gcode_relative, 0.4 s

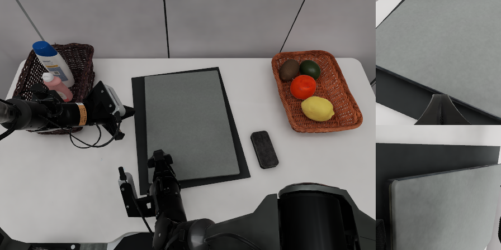R 215 66 59, 78 19 -60, 58 15 80, 99. L 379 160 83, 42 -68 -60, -85 -53 0, 0. Camera -3 2 688, 49 0 -87, 0 -100 0

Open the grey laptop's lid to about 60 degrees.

T1 G91 G1 X11.5 Y0.4 Z30.9 A3.0 B-2.9 C-1.8 S99.6
T2 G91 G1 X-0.3 Y0.0 Z-0.2
